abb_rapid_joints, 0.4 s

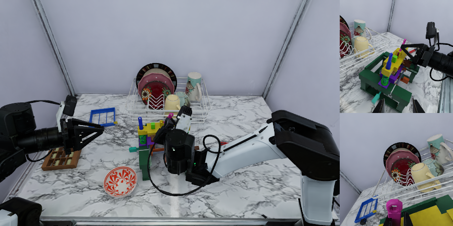R joints 72 115 63 50 64 31, 289 7 215, 99 14 -1, 11 -86 -49, 12. L joints -16 36 28 -8 44 -5, 201 220 258, 48 -86 -19, -82 -51 25, 33. Camera -186 11 652, 77 -1 -64, 0 -100 2
T_ROB_R: MoveAbsJ [72.0,114.7,63.2,49.5,64.5,30.9], vmax, fine, tool0;
T_ROB_R: g_MoveTo 12.1;
T_ROB_L: MoveAbsJ [-16.1,35.8,27.5,-7.6,44.3,-4.5], vmax, fine, tool0;
T_ROB_L: g_MoveTo 32.6;

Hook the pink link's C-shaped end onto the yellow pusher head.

T_ROB_R: MoveAbsJ [72.6,115.3,65.9,46.8,64.9,12.6], vmax, fine, tool0;
T_ROB_R: g_MoveTo 0.0;
T_ROB_L: g_MoveTo 32.9;
